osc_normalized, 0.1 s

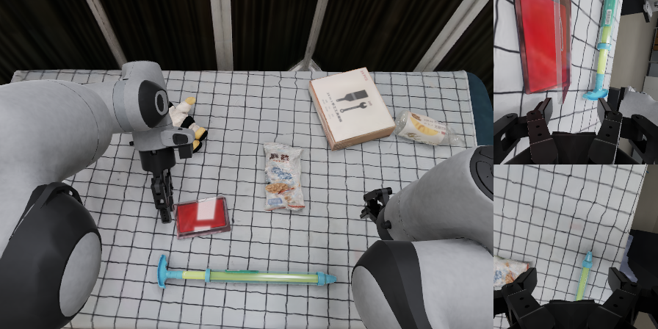R 367 -229 223, 0 1 -100, -97 -26 0, 85. L 424 186 59, -76 -18 -62, -60 -16 78, 55. Camera 246 -9 823, 38 3 -93, 9 -100 1

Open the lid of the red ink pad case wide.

[0.000, 0.000, 0.000, 0.000, 0.000, 0.000, -0.99, 0.012, -0.051, 0.000, 0.000, 0.000, 0.000, -0.30]
